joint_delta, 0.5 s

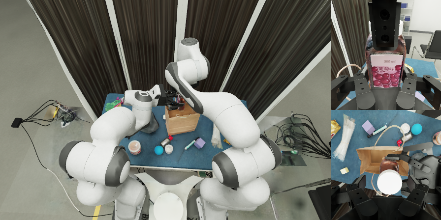R joints -8 -4 31 -101 1 96 143, 491 -29 438, -1 -2 -100, -26 96 -2, 75. L joints -22 -13 9 -141 -89 126 78, 488 -19 363, 26 -90 -34, -96 -28 0, 53. Camera -133 36 1229, 53 3 -85, 7 -100 1

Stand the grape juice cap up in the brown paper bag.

R502495498493511509493443 L500499500498500500500460
